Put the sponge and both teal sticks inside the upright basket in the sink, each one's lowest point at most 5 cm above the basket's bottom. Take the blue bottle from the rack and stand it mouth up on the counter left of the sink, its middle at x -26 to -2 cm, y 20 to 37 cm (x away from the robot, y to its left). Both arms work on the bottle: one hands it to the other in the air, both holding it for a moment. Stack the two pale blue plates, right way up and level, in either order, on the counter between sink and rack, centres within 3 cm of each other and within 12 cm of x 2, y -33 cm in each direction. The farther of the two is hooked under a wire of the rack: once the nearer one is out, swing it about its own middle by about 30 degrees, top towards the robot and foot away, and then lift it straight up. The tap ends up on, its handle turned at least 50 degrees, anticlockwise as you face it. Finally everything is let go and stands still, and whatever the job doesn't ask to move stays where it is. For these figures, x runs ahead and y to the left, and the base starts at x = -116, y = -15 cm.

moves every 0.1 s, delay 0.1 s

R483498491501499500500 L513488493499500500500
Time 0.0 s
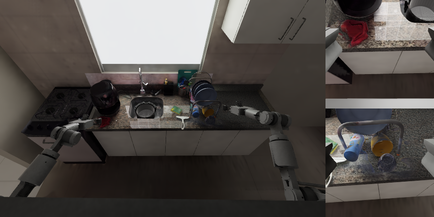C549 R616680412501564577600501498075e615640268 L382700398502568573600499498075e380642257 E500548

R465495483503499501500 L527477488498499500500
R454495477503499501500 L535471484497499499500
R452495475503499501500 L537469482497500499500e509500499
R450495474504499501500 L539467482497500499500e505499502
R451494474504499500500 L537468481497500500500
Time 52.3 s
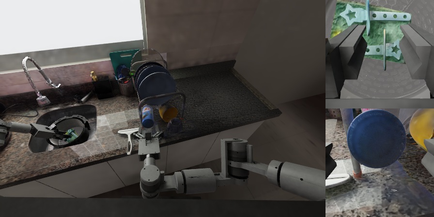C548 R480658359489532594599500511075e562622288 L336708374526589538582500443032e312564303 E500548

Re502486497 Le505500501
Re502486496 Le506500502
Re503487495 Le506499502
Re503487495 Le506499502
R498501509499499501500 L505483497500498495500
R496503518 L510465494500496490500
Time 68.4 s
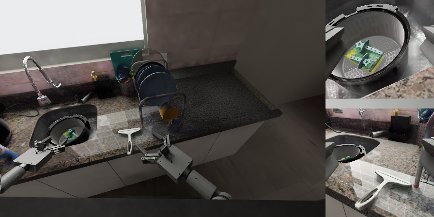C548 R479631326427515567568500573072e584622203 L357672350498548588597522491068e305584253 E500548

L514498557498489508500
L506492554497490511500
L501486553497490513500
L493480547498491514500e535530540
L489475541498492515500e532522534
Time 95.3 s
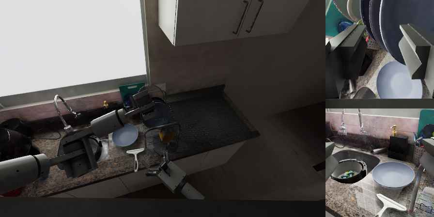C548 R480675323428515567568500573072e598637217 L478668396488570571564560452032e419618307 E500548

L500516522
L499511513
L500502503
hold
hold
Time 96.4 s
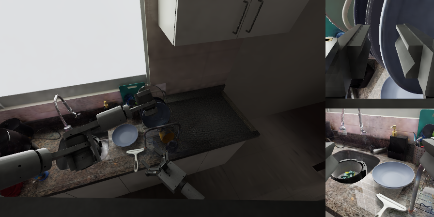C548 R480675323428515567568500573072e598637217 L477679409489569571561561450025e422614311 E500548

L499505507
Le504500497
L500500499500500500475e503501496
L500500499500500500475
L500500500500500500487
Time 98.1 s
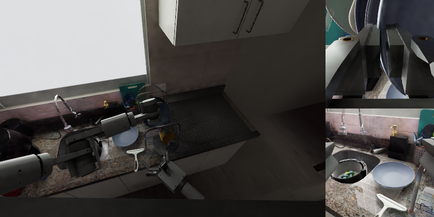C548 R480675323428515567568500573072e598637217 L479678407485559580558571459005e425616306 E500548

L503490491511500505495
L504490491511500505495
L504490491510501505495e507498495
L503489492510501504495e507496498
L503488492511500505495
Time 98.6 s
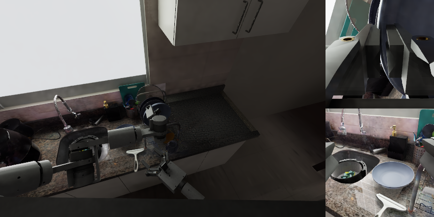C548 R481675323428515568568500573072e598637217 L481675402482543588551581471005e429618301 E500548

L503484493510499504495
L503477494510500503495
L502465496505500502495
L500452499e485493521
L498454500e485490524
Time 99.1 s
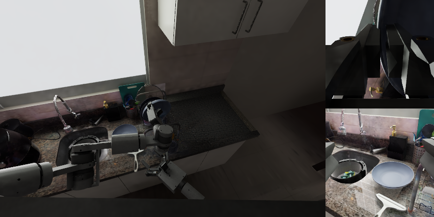C548 R480675323428515567568500573072e598637217 L482658399479529594547587484005e430618300 E500548

L495460499500499499495
L486481492500496494495
L478499486499494490495
L468510480498491488495
L465512477499489485495
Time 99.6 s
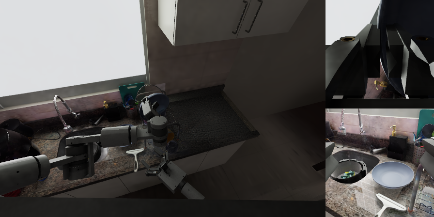C548 R480675323428515567568500573072e598637217 L473650394475532591560579488005e421618305 E500548

L464513476498490486495e477513493
L464513476498490485495e475513493
L465513478498489485495
L468514479498490486495
L470514482498490486495
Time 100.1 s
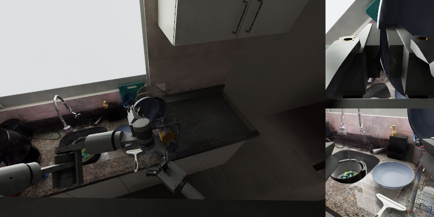C548 R480675323428515567568500573072e598637217 L455656382469544584581559500005e410626300 E500548

L471515484498489485495
L474515486499488485495
L476516488499489486495
L479516492498489486495
L480517493498488485495
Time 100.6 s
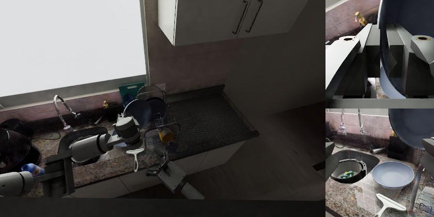C548 R480675323428515567568500573072e598637217 L442664376465554576592537516005e403631294 E500548

L482516494499489485495
L482516494499489486495
L481516494498488486495
L482517494498489486495
L482516494499489486495
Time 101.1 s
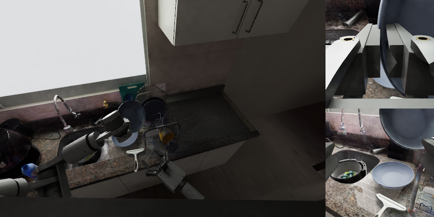C548 R480675323428515567568500573072e598637217 L432672373466566567593511536005e397635288 E500548

L481517493499489486495
L482516494499489486495
L482516494498488485495
L482517494498488485495
L483517494499489486495
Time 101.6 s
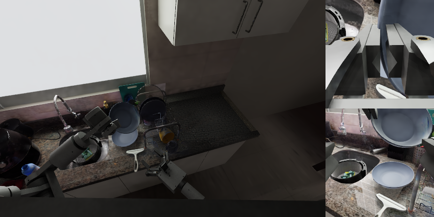C548 R480675323428515567568500573072e598637217 L422682370473578557580486558005e391638279 E500548

L485519495499489486495e497507476
L487521496498489486495e502506475
L492524497498488486495
L496527498498488485495
L500531500497488486495
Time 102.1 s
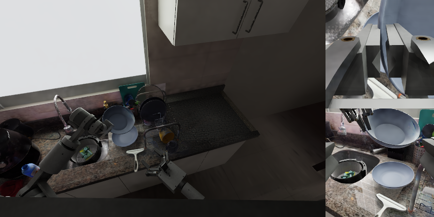C548 R480675323428515567568500573072e598637217 L416694369483585549559469575005e390641270 E500548

L503534501497488486495e513502489
L508537503498488486495e517502490
L510539504497488487495
L511539504497488487495
L512539505497488486495
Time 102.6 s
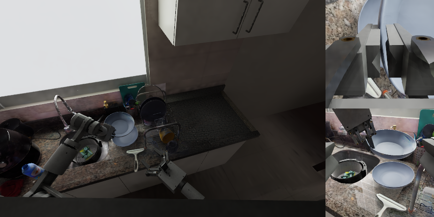C548 R480675323428515567568500573072e598637217 L418712370492590542533462587005e394642267 E500548

L511538504497489487495
L510537505498489488495e516499502
L506535504499494493495e517499501
L505535501499499497495
L502519501
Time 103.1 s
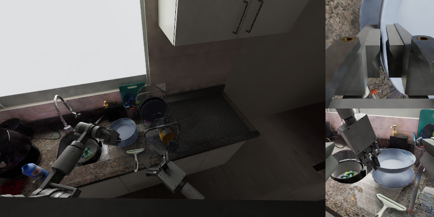C548 R480675323428515567568500573072e598637217 L423735372504593538510462592005e399642268 E500548

L501503501
L500498501
L500499501
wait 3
L500508503501502501495
L499517505502504502495
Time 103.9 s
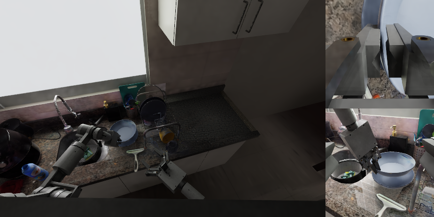C548 R480675323428515567568500573072e598637217 L423737372504592538510462592005e399641269 E500548

L499519504502505502495
L499517504502504502495e504499502
L499514502e508499501
L501510501
L501504501
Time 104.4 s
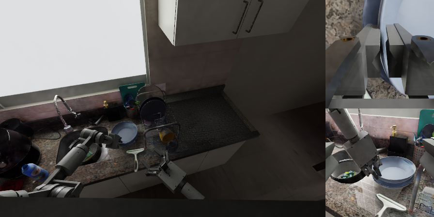C548 R480675323428515567568500573072e598637217 L422746374503592540517460590005e400641271 E500548

hold
L500499500500500500523
L500500500500500500523
L500500500500500500519
hold
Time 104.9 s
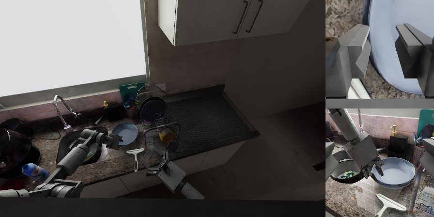C548 R480675323428515567568500573072e598637217 L423746374504591540517460590027e400641271 E500548

hold
hold
L499488495
L499477490
L499472486
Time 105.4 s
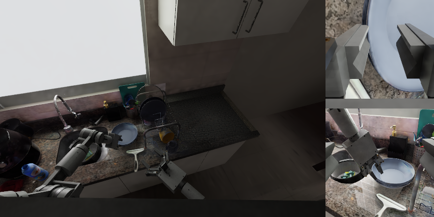C548 R480675323428515567568500573072e598637217 L422742374503591541517459590027e400641269 E500549

L499469485
L499473487
L500479489
L500489493
L501497497
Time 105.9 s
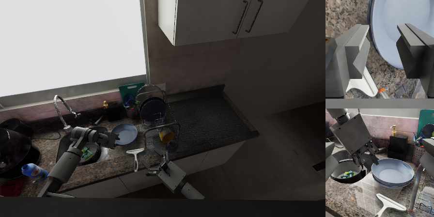C548 R480675323428515567568500573072e598637217 L421728368503591542517459589027e401642260 E500549

hold
hold
hold
L485502511500499499488
L472504522500497498488
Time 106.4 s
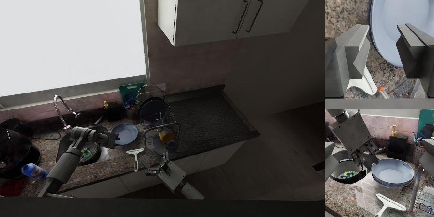C548 R480675323428515567568500573072e598637217 L420729369504591540516459590023e401642262 E500549

L465504527501495498483
L467504527501495497492
L479510518500497498490
L491516509
L497516503
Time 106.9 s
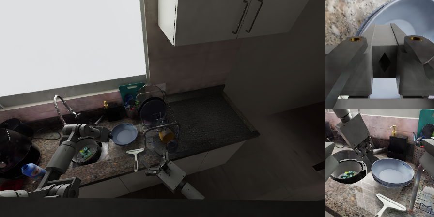C548 R480675323428515567568500573072e598637217 L406733379504591541510458590000e399642269 E500549

L498513501e509498502
L500511500e512498502
L502509500
L500509501
L500510500
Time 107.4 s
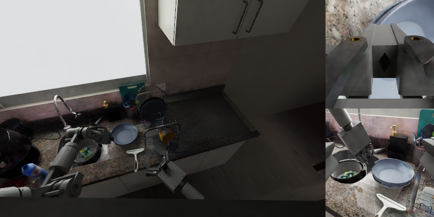C548 R480675323428515567568500573072e598637217 L406740380504591541510458590000e402641271 E500548

L500505500
Le506499500
Le506499500
hold
hold
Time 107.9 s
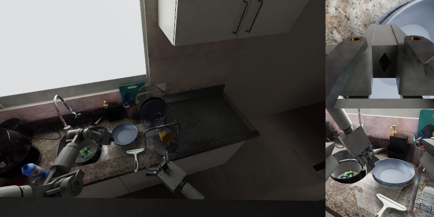C548 R480675323428515567568500573072e598637217 L406742379504591541510459590000e402641272 E500548

hold
L500502500
L500504500
L500503500
hold
hold
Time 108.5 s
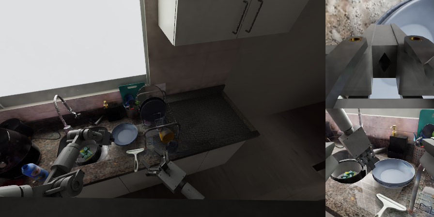C548 R480675323428515567568500573072e598637217 L407743380504591541510458590000e403641272 E500548

hold
L500480500500499500516
L500461500500499500516
L500460498500500499528
L501462498500501499517
L500479499500500500510
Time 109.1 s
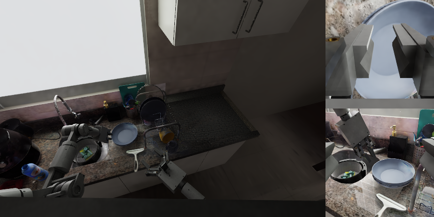C548 R480675323428515567568500573072e598637217 L405727380504591542509458590027e405641269 E500549

L501495500e506499500
hold
hold
hold
hold
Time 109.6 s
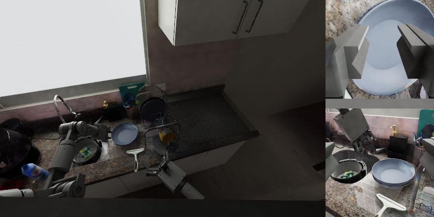C548 R480675323428515567568500573072e598637217 L406726380504591542509458590027e406641269 E500549

hold
hold
hold
hold
hold
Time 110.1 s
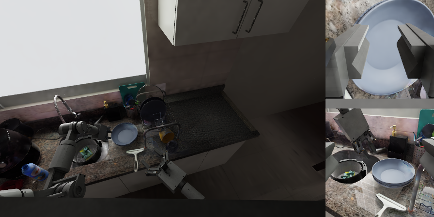C548 R480675323428515567568500573072e598637217 L406726380504591542509458590027e406641269 E500549

hold
hold
hold
hold
hold
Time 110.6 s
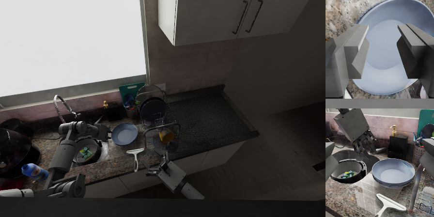C548 R480675323428515567568500573072e598637217 L406726380504591542509458590027e406641269 E500549

done
